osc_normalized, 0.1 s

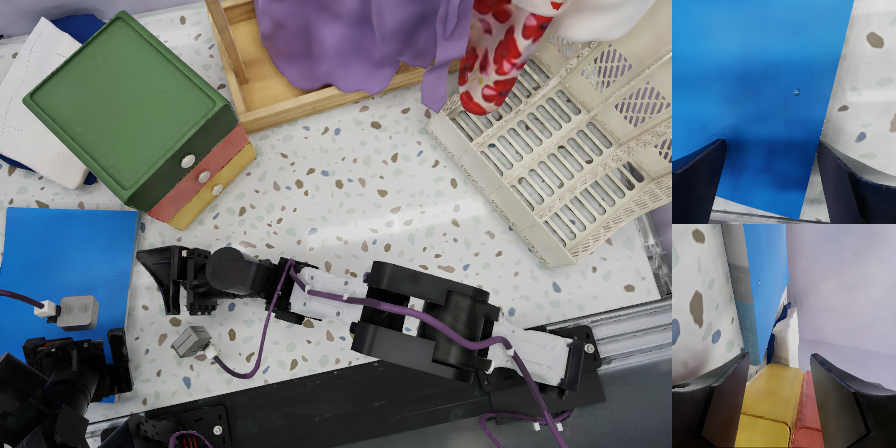R 274 269 59, 16 96 -21, 6 20 98, 53. L 142 390 28, 50 15 -85, -8 -97 -22, 74. Camera 147 -4 758, 18 -3 -98, -21 -98 0

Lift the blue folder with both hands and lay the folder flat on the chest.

[0.000, 0.000, 0.000, 0.000, 0.000, 0.000, -0.23, 0.001, 0.018, 0.001, -0.006, -0.003, 0.002, -0.72]
